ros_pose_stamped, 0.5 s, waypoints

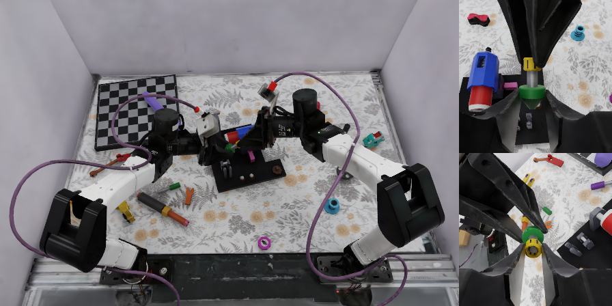R 300 1 229, 16 96 -24, 77 -27 -58, 19. L 289 42 203, 19 -96 -22, -98 -20 1, 29. Camera -181 24 963, 51 2 -86, 0 -100 -2
right_pose: {position: {x: 0.2999, y: 0.0012, z: 0.2290}, orientation: {x: -0.729, y: -0.294, z: -0.321, w: 0.528}}
right_gripper: {position: 0.0193}
left_pose: {position: {x: 0.2885, y: 0.0418, z: 0.2033}, orientation: {x: 0.605, y: -0.493, z: 0.482, w: 0.398}}
left_gripper: {position: 0.0294}

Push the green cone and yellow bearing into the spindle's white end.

right_pose: {position: {x: 0.2985, y: 0.0129, z: 0.2217}, orientation: {x: -0.728, y: -0.292, z: -0.324, w: 0.529}}
right_gripper: {position: 0.0041}
left_pose: {position: {x: 0.2896, y: 0.0415, z: 0.2055}, orientation: {x: 0.603, y: -0.494, z: 0.485, w: 0.397}}
left_gripper: {position: 0.0152}
